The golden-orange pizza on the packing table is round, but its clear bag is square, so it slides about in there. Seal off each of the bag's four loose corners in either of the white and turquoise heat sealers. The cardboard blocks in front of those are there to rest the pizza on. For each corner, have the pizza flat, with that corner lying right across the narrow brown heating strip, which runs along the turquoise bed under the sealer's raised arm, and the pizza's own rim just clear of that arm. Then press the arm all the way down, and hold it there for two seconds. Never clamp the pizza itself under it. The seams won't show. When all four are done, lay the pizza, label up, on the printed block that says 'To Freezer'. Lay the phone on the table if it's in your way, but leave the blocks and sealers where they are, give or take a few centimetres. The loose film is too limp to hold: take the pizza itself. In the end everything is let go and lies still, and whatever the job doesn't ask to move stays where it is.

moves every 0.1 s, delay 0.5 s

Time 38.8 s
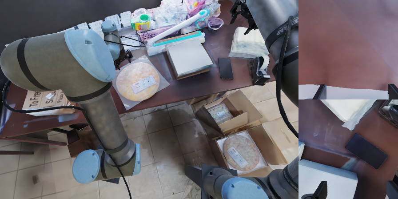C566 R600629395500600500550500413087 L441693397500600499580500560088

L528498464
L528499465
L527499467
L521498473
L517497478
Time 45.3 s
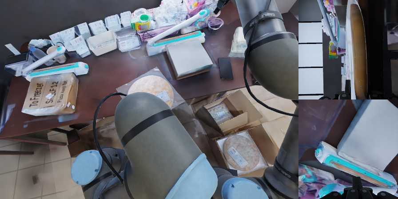C566 R575623425464593511428480434000 L488689311496502600500600498020

R492524522499506501500 L499448500
R496520514 L499460500
R497515509 L500470500
R499507504 L501486500
R499505502 L501494500
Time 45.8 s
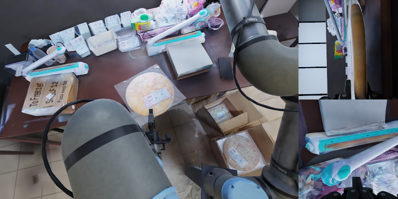C566 R565625441460588527408463484000 L488676311496502600499600498020

R499503501
R499503500
R499503500
R500503500
hold
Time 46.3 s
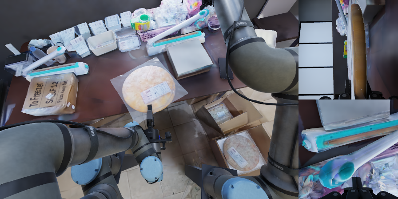C566 R563631446461588527408463487000 L488661311496502600499600498020

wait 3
L508500505
L517500509
L533501521500508500490
L543502529500515501490
L542502541500525500490
L526502531500520500490
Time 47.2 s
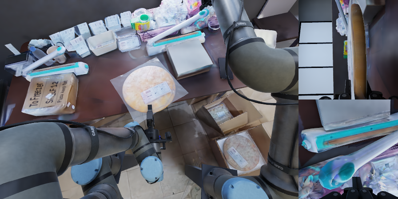C566 R563632446461588527408463487000 L488662311496501600500600499020

L518501533500522500490
L515500523500517500490
L513500534500521500490
L508500525500517500490
L507500537501521500490
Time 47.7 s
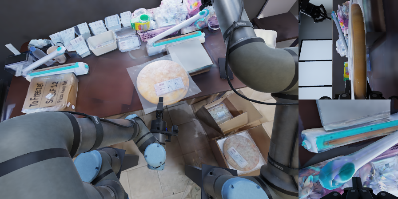C566 R563632446461588527408463487000 L504662323517502599499600499020

L506499526501517500490
L503500542500522500490
L502501527500515500490
L499501543500521500490
L500502545500524500490
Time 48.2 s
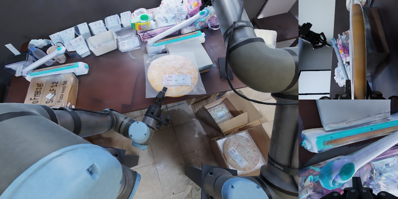C566 R563632446461588527408463487000 L510663337546502589499600498020

L494501565500529500490
L495503553500522500490
L495503547500515500490
L496505534499507500490
L496507529
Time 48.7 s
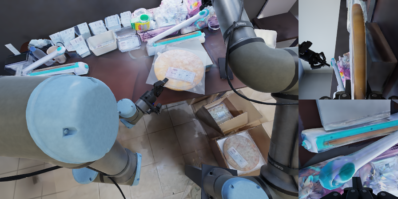C566 R563632446461588527408463487000 L512663353572501570499600499020

L497511516
L498514509
L499513501
L499510501
L499505500
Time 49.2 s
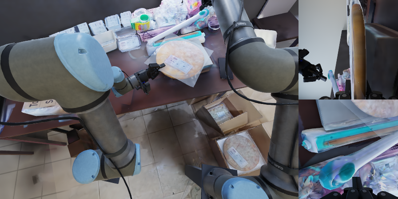C566 R563632446461588527408463487000 L509664375588501548499600500020

L499503500
hold
hold
hold
hold
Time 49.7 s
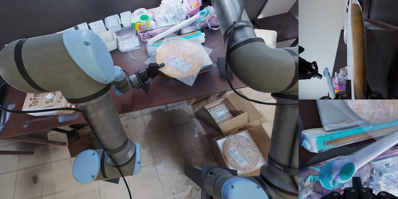C566 R563632446461588527408463487000 L509669379588501548499600500019

R502507500 L500500499500500500534
R505513500 L500501499500500500534
R511528500 L500501499500500500534
R514537500 L500501500500500500523
R514548500 L500500500500500500512
R512551499
R509545499
